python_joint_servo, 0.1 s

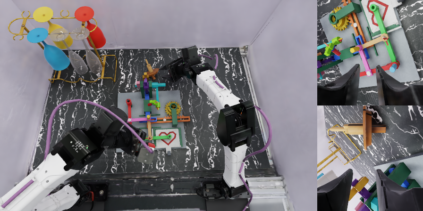R joints 17 131 109 -27 -19 82, 535 -51 117, 50 48 -72, -65 -35 -68, 36. L joints -45 72 69 -50 22 66, 204 56 223, 13 -66 -74, -85 31 -42, 26. Camera 73 -3 839, 37 -2 -93, -2 -100 1
right.servo_j([0.290, 2.282, 1.895, -0.471, -0.323, 1.427])
right.gripper.move(0.036)
left.servo_j([-0.782, 1.257, 1.207, -0.877, 0.390, 1.146])
left.gripper.move(0.026)

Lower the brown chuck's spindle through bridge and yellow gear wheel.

right.servo_j([0.309, 2.391, 1.983, -0.450, -0.313, 1.438])
left.gripper.move(0.027)
